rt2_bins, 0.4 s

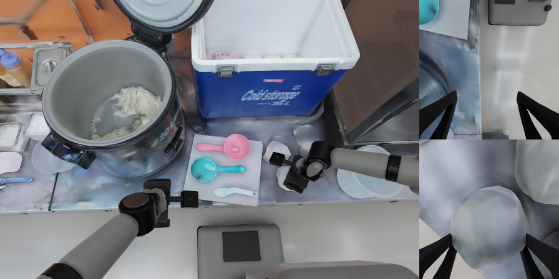R 304 -138 29, -3 1 -100, 86 -51 -3, 74. L 202 311 181, 0 1 -100, -100 0 0, 78. Camera 94 183 900, 40 -2 -92, -4 -100 1

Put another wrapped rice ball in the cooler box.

0 125 128 187 128 129 128 50 128 128 128 128 128 128 29
